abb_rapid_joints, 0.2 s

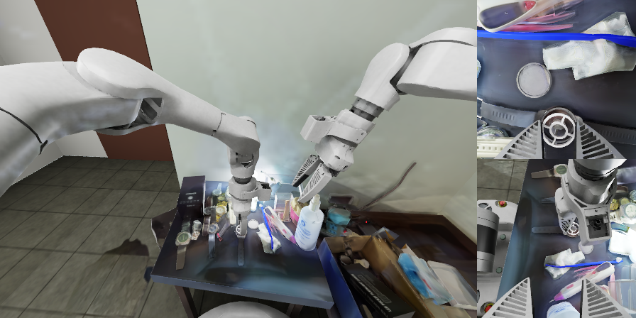R joints 45 -73 -79 -128 33 -55 78, 419 -151 272, 0 37 -93, 100 0 0, 55. L joints -55 8 125 -85 -85 57 -21, 470 13 36, 0 0 -100, -99 -16 0, 36. Base. Camera 43 26 618, 84 0 -54, 0 -100 0
T_ROB_R: MoveAbsJ [45.0,-73.5,-79.1,-127.9,33.2,-55.4,77.8], vmax, fine, tool0;
T_ROB_R: g_MoveTo 54.7;
T_ROB_L: MoveAbsJ [-54.8,7.5,125.0,-85.4,-85.0,57.3,-21.2], vmax, fine, tool0;
T_ROB_L: g_MoveTo 35.7;
Set_base [0.0,0.0,0.0];

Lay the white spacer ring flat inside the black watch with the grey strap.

T_ROB_R: g_MoveTo 54.3;
T_ROB_L: MoveAbsJ [-54.5,7.4,125.0,-85.1,-84.9,57.2,-21.2], vmax, fine, tool0;
T_ROB_L: g_MoveTo 33.2;
